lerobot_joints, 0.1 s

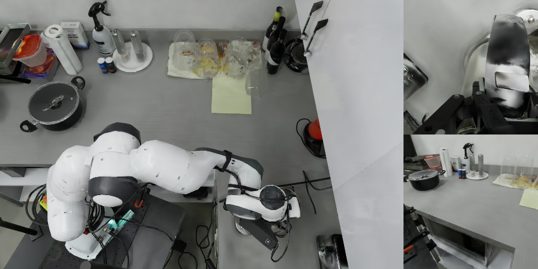R joints -54 27 -19 -105 15 142 -61, 224 -652 213, 8 -17 -98, 35 93 -14, 38. Camera -71 -490 1360, 42 16 -89, 36 -93 0
{"j1.pos": -53.9, "j2.pos": 27.1, "j3.pos": -18.9, "j4.pos": -105.3, "j5.pos": 15.5, "j6.pos": 142.2, "j7.pos": -60.8, "grip.pos": 44}

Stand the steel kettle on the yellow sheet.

{"j1.pos": -52.7, "j2.pos": 21.4, "j3.pos": -19.8, "j4.pos": -105.3, "j5.pos": 12.0, "j6.pos": 137.0, "j7.pos": -58.0, "grip.pos": 0}
